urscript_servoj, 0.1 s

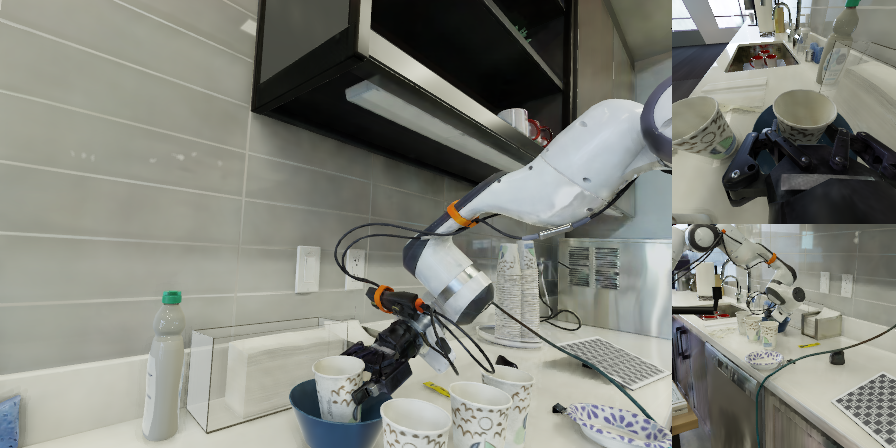R joints -5 32 -2 -102 71 111 52, 666 124 79, 14 87 -48, 98 -18 -3, 80. Camera 237 531 316, 75 -65 7, -66 -75 6
servoj([-0.0913, 0.5623, -0.0417, -1.7823, 1.2389, 1.9291, 0.9098])
rq_move(24)

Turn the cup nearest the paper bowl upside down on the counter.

servoj([-0.1019, 0.5916, -0.0380, -1.7512, 1.2433, 1.9060, 0.9033])
rq_move(1)
